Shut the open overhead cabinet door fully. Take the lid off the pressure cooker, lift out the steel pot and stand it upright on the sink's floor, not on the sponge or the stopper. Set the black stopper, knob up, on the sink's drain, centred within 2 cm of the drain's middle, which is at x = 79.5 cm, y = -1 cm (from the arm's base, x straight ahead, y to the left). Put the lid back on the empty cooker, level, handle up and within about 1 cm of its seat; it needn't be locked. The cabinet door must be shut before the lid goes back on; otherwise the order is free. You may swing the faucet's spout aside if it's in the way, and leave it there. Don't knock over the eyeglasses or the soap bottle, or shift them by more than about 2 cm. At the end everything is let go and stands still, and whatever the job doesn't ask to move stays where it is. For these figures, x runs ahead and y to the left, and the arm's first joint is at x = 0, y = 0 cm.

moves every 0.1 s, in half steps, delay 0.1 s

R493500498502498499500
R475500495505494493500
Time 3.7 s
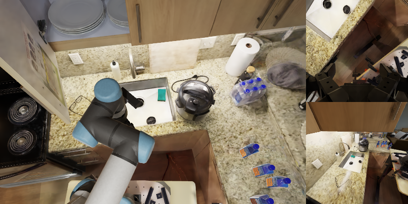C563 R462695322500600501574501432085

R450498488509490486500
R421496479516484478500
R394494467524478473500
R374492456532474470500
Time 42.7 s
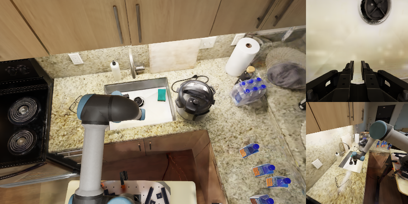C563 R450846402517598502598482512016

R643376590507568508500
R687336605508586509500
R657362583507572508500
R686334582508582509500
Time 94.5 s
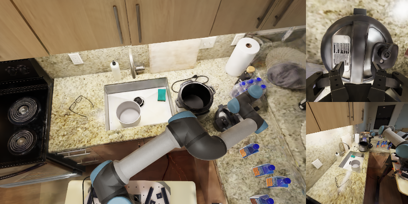C563 R633804381500600500412500453053

R502500496
hold
hold
hold
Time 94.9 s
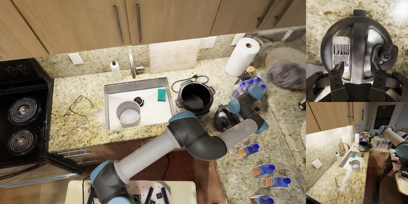C563 R634804381500600500412500453053

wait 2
R500506500500500500494
R500512500500500500494
R500516500500500500494
R500520500
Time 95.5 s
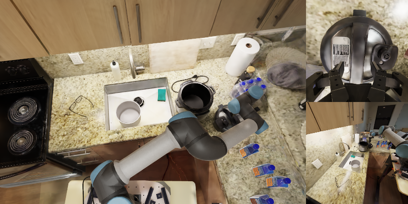C563 R634805381500600499412499453048

R500520500
R501518502
R501514502
R501514502502500499493
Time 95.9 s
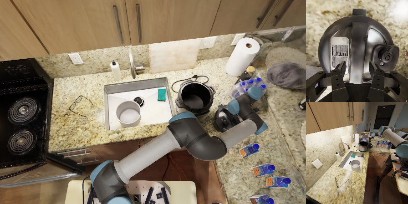C563 R634807381499600499412499453047

R501512502502500499493
R501512502502500499493
R500514500
R500514500
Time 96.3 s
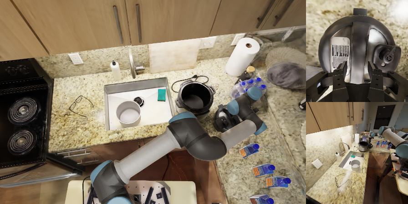C563 R634808381500600500412500453040

R497516500
R497514500
R497514500
R497514500
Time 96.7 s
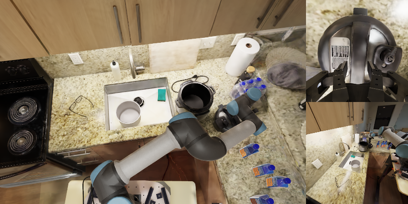C563 R634809381500600500412500453040

R497514500
R497514500
R497514500
R498514501
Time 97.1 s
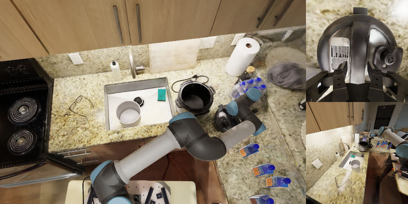C563 R634811381500600500412500453040

R498512501
R500512500
R500508500
R501506502
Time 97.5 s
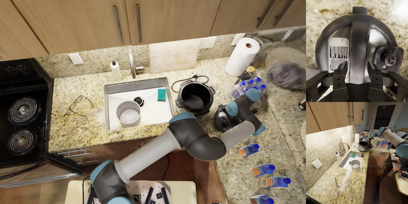C563 R634812381500600500412500453040

hold
hold
R500502503500500500460
R500500503500500500460
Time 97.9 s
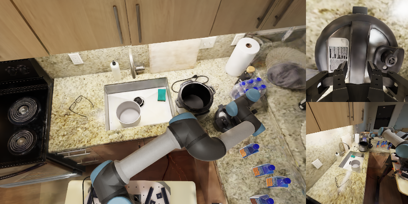C563 R634812381500600500412500453040

R498500501500500500460
hold
R498500501500500500472
R498500501500500500473
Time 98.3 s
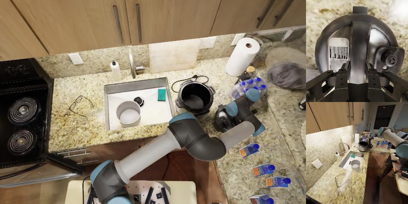C563 R634812381500600500412500453028

R498500501500500500473
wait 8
R501484502500496500490
R505442503500484500490
R511378506500468500490
R516306510500450500490
R516244510502434499490
R515278508502446499490
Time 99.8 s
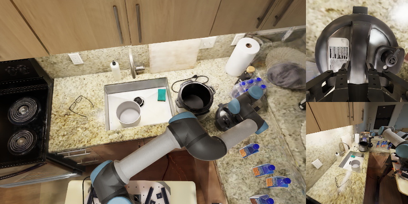C563 R634799381499600499420499441028

R508256503502440499490
R499254498502440499490
R493258495502442499490
R492294494503450497490
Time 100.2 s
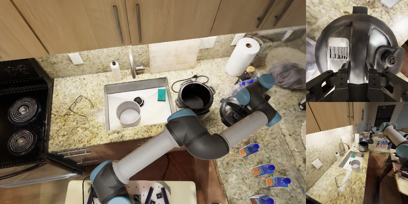C563 R635772381498600499437498422028

R495348494503466497490
R497400497502480496490
R500438497502490496490
R504460499502494496490
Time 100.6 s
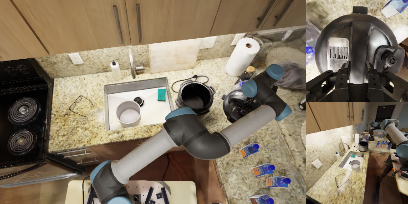C563 R633757381499600499448499414028

R504470499
R504476499
R504482499
R504488499
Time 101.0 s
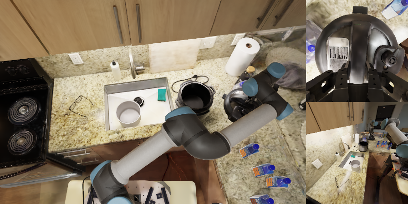C563 R633754381500600500450500414028

R503494497
hold
hold
R502504499
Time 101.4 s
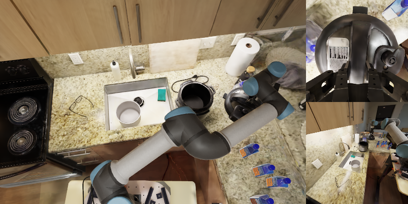C563 R634753381501600500450500413028

R502506499
R500504500
R500504500
R500504500
R500504500
R500504500
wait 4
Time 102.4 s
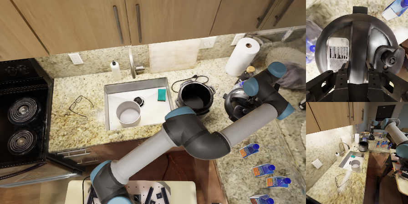C563 R634753381500600500450500414028

R485500510498496501490
R448502538498482501490
R392506573496460501490
R324508609494436500490
R260508630493416501490
R296504607494428500490
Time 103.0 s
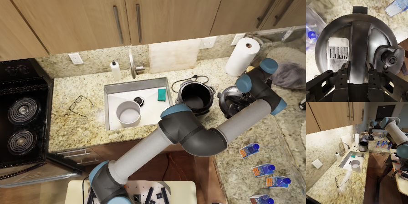C563 R620755390500600498466498406028

R262506602494420500490
R240508589493416501490
R290506564494434500490
R278508553494430500490
